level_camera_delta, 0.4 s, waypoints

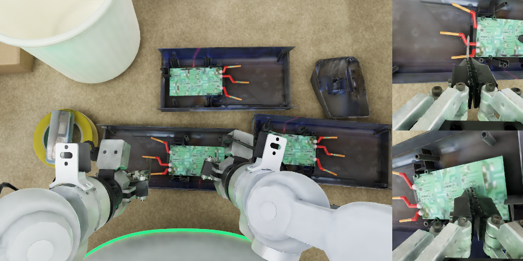R -4 684 62, -32 90 28, 89 39 -23, 0. L -120 626 36, 22 94 26, 98 -21 -4, 0. Camera 713, -4 98 18, 100 4 0

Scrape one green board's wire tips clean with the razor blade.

R499494501500500500521 L506488503497496485499
